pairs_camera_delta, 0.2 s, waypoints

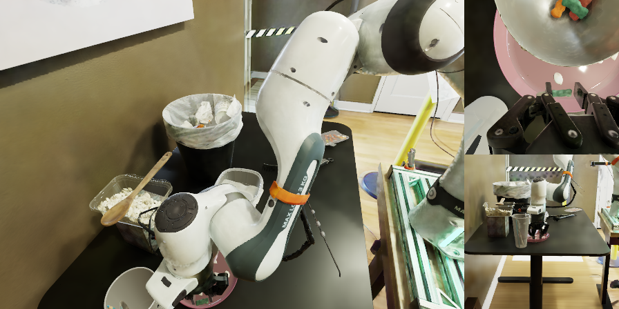R -75 354 578, 3 78 63, 99 -9 6, 39. Camera 642, -4 -80 -60

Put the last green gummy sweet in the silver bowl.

position x=+0 y=+0 z=+0 rotation rx=-0.1 ry=+0.4 rz=+0.4 grip=-4
